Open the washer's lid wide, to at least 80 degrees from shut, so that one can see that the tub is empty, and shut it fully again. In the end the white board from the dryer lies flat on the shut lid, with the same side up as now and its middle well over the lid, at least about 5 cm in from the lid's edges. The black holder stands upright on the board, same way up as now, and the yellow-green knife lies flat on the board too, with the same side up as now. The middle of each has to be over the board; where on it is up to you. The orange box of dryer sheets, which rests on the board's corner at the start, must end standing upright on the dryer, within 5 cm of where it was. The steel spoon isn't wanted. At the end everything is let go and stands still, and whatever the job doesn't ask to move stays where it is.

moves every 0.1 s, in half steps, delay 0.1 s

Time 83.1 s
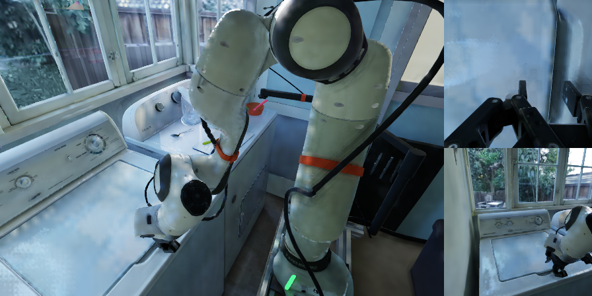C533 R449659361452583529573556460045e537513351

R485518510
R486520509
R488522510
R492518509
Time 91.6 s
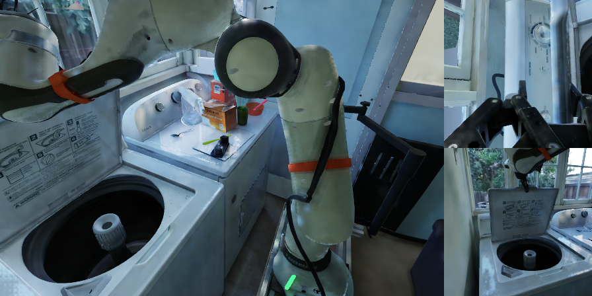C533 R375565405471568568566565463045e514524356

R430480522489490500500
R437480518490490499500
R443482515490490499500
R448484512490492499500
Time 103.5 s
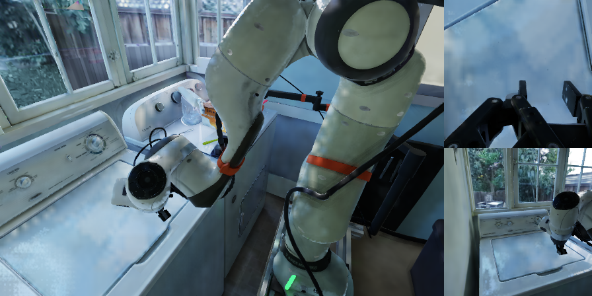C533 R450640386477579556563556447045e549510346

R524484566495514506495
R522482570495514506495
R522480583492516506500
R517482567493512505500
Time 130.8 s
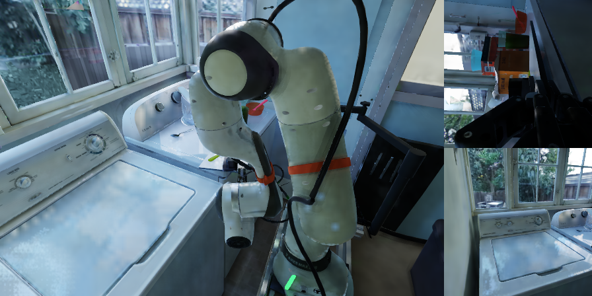C533 R525648435511506599505600493009e516524361

R491448495515500511491
R491448495515500511491
R488448495516498512491
R493450499515500511491
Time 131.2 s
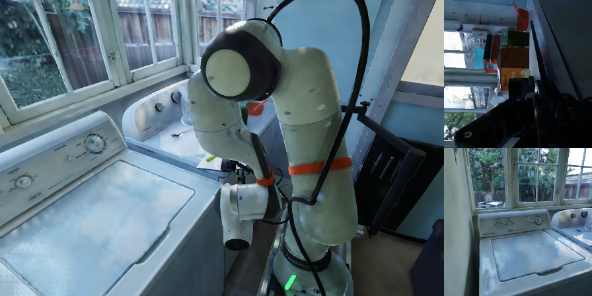C533 R524647434510506599505600494009e515524360

R497452500515500511491
R502452504513500509491
R504454504513500509491
R504454504513502509491
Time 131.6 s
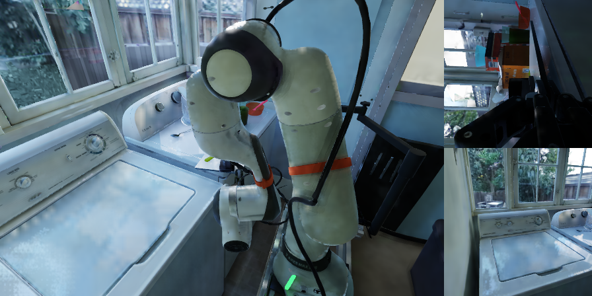C533 R523647433509505599504600494009e515524359

R504454504513502509491
R504460504512500508491
R504472501506500505491
R507484498
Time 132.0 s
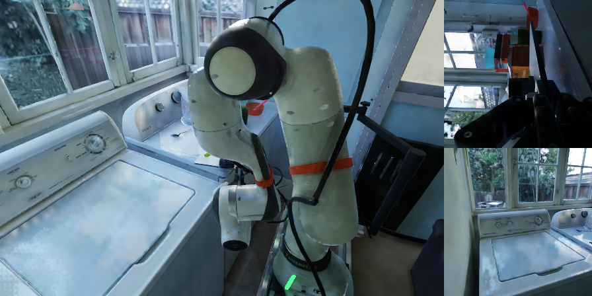C533 R523642434510500600501600500009e517522359

R506494497
hold
hold
R500504503
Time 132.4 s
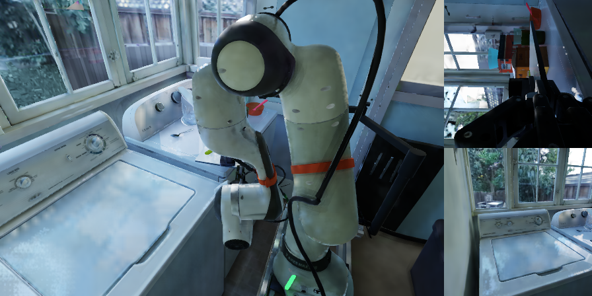C533 R523641433510500600500600500009e519521358

R500506503
R499504504
R499504504
R499504504
R499504504
R497504503
R497504503
R496506502
R496506502
R497506500
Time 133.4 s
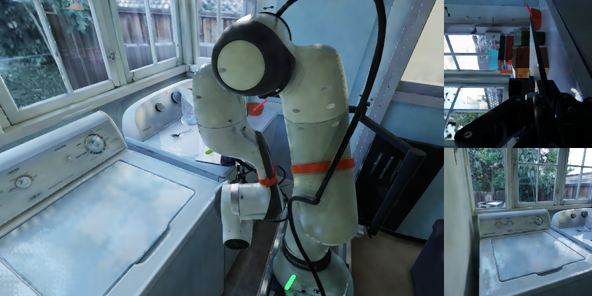C533 R523641434510500599500600500009e519521358

R497506500
R500504500
hold
hold
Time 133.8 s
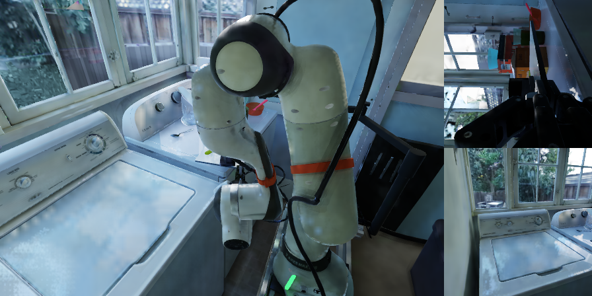C533 R523641434510500600500600500009e519521358

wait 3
R488500495
R478498488500496500491
R455496475500494500491
R438494461500492500491
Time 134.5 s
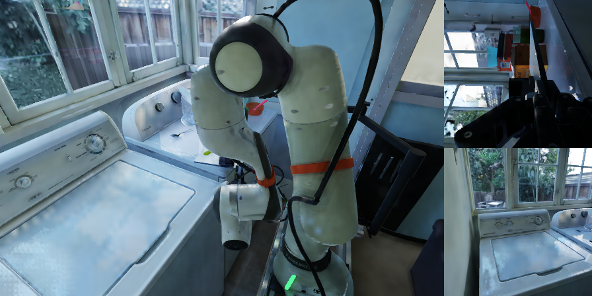C533 R521641433509500600501600500009e518522358

R423492451501490501491
R414488442501490501491
R411486440501488501491
R411484440501488501491
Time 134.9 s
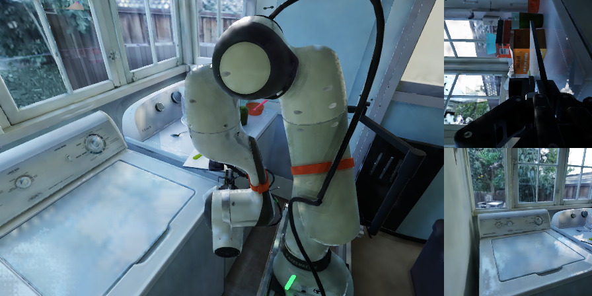C533 R511642427504501600500600499009e518522355

R414482442501488501491
R416480441501490501491
R440482456503492500491
R439480454503492500491
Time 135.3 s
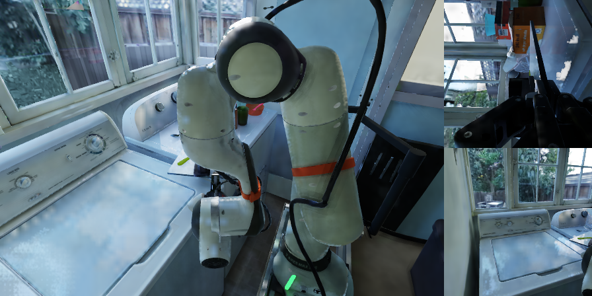C533 R497641420498502600500600498009e517522351

R436480451503492500491
R426478445503490500491
R439480454504492501491
R437480450504490501491
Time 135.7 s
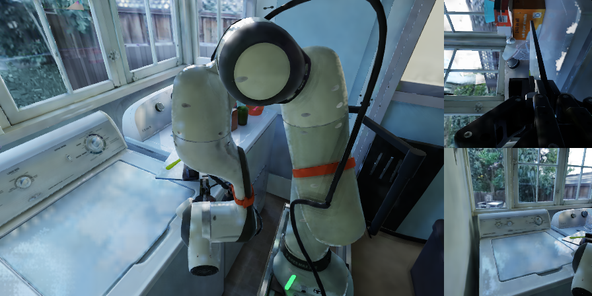C533 R486641413493503600501600497009e517522348

R436482446504488501491
R427484438504486501491
R444486448504488501491
R444488443503486500491
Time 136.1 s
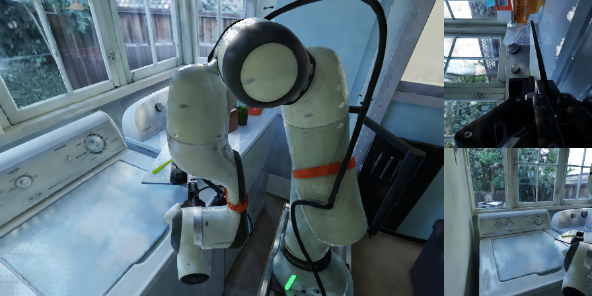C533 R478639408488503599500600497009e517522346

R442490438503486500491
R435492432503482500491
R428492422503480500491
R426494418504476501491
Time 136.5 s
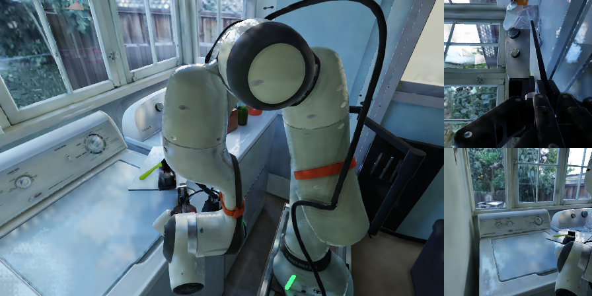C533 R468638400480504598501600496009e517522343

R429494418504476501491
R426494418504474501491
R423494418504472501491
R425494419504472501491
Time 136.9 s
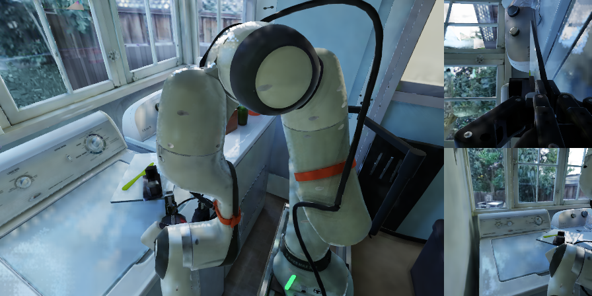C533 R458638390470504595501600496009e516522340

R423494418503472500491
R423496415503472500491
R429498421503474500491
R432504421500474500491
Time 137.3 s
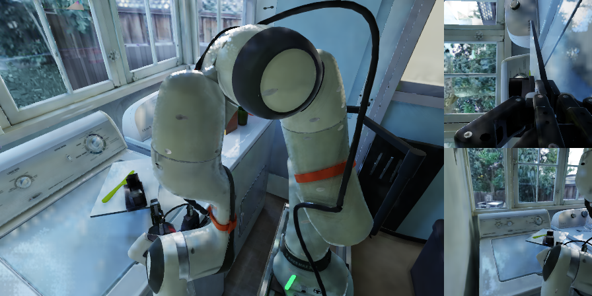C533 R448637380459504591501600496009e515523338

R435512423496474499491
R447522434490478499491
R457530444484482496491
R473534459483488495491
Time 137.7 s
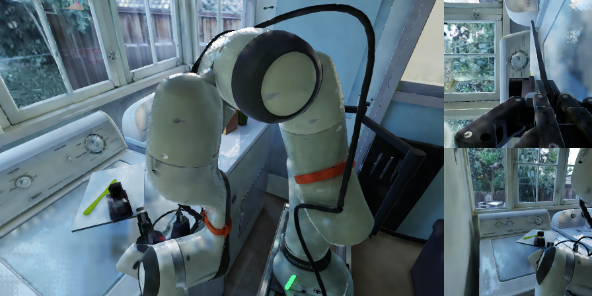C533 R441638373452506588502600494009e514524337

R482534470483490495491
R488528478486492495491
R489524482489492498491
R490524485489494498491
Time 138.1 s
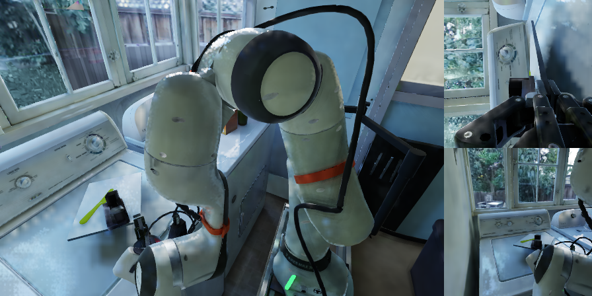C533 R440642371451513586504599488009e514524337

R490526485490494499491
R491528483484494496514
R491530486480494495506
R491532486473494494514
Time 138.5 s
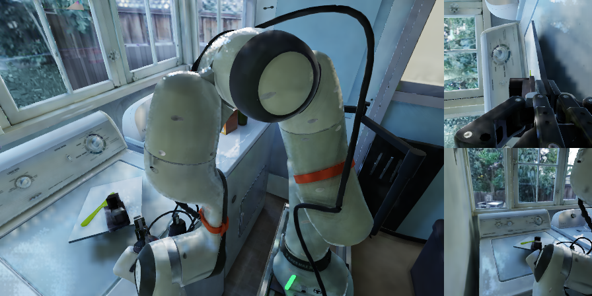C533 R439645371451517586506599484017e515523338

R494536486467494491505
R498538485463494490512
R501538482461492489506
R506538479464492489507
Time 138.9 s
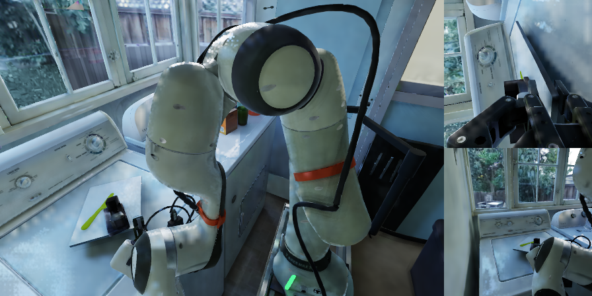C533 R438649371452529583507595470029e517522341

R512536475466492487500
R517534470466492487500
R520532467466490487500
R519524468474490490500
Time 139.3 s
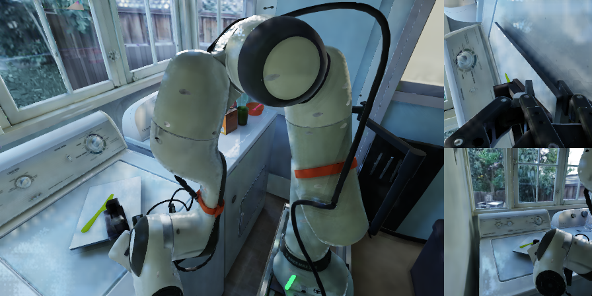C533 R437652371453541579510591459031e519520343

R521520465477490490500
R524520462477492490500
R523518464478492491500
R524514465481492491500
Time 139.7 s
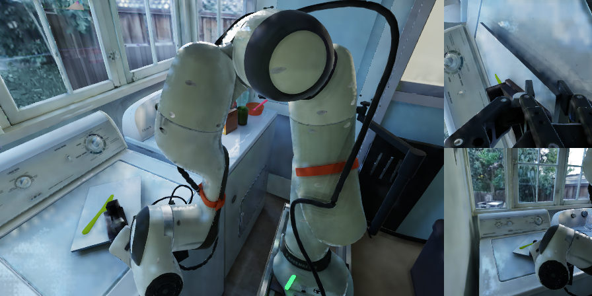C533 R438654370454548574513587452031e522519344

R527512462483494492500
R526510464486494492500
R523510467487494493500
R523512469488494495500
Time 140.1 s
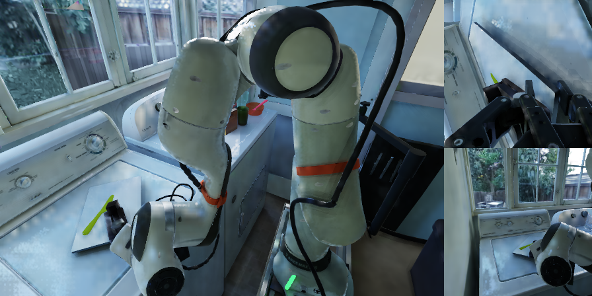C533 R439654369453551572514585449031e524518344

R522512471490494493500
R522512471490494493500
R519512471490494493500
R517508475491496495500
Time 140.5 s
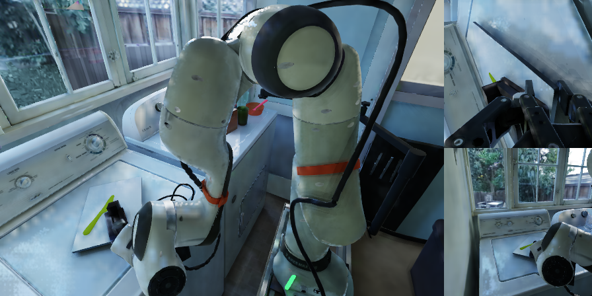C533 R440655368453553571515584448031e524517344

R511504483494498497500
R508502488
R505506491
R504512496
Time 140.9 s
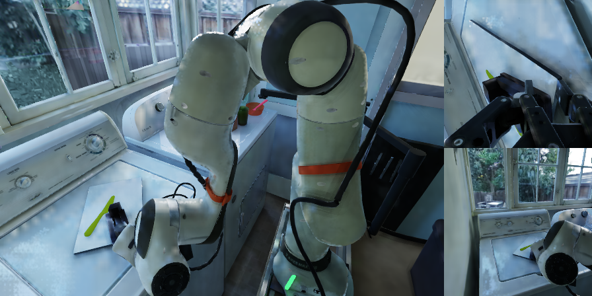C533 R441654365453555569517582446031e527516344

R501512499
R500510500
R499510501
R499508501
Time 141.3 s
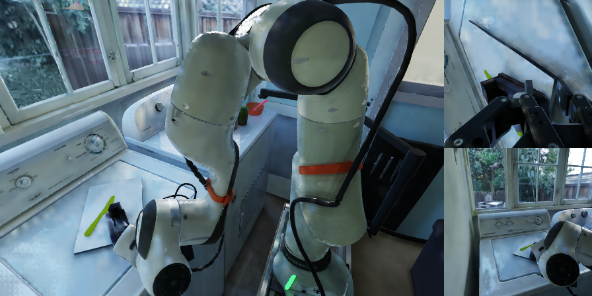C533 R442654365453555569517582445031e527516344

R497508500
R497508500
R496506499
R494504500
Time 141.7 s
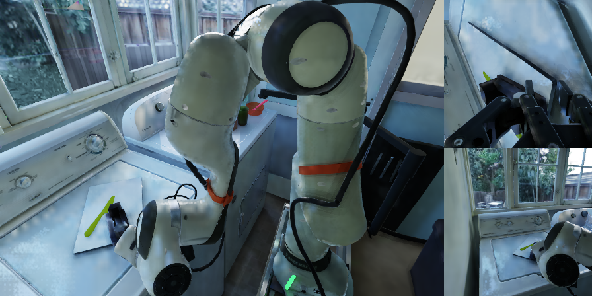C533 R442655365454556569518582445031e527516344

R493500499
R493500499
R494498500
hold
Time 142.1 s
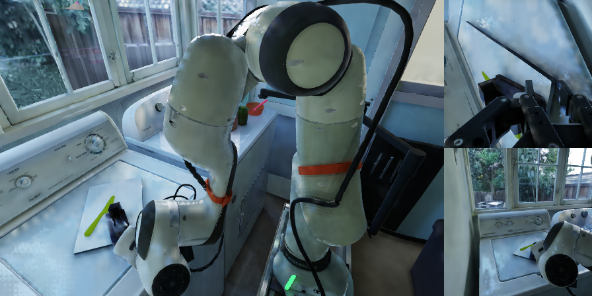C533 R441656365454556569517582445031e526517344

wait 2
R503496497
R507494493
R512484484500500500507
R519476477500500500507
R524452468501500501524
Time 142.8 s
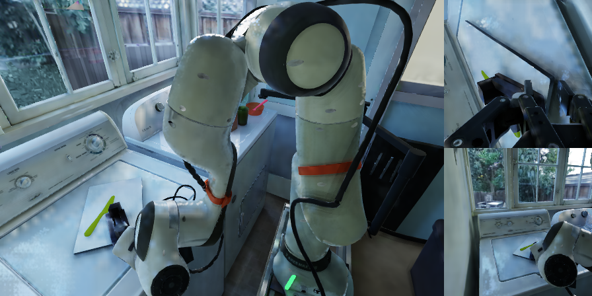C533 R441656364454556569517582445036e526516343

R530430462501498501519
R538398459503498500535
R544376459504498501526
R549366458504496501528
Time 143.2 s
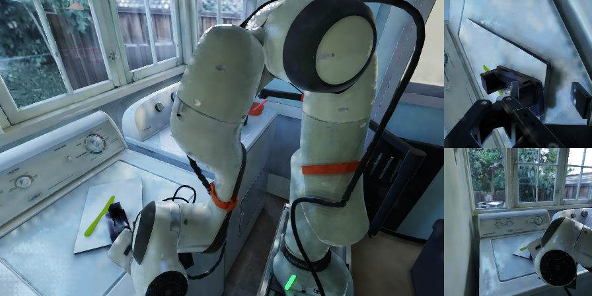C533 R443649358455557569517581444065e533514341

R551362460503496503518
R548386471503496503509
R543408483
R535444497
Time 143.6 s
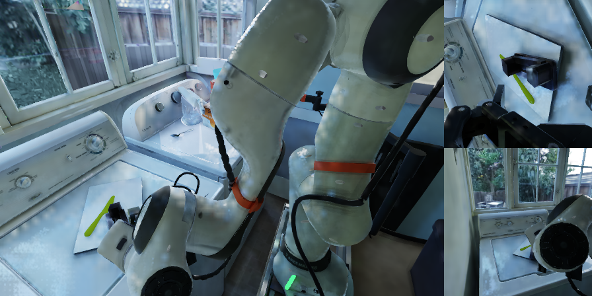C533 R447631350454557568517581444088e552510340

R530470506
R524486509
R520492508
R516494506
